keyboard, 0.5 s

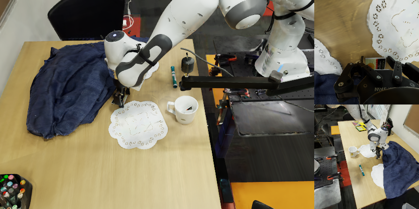R -141 944 789, 1 100 -1, -28 -1 -96, 76. Camera 951, 0 78 63, 100 0 0

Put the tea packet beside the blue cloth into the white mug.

> d1 x1
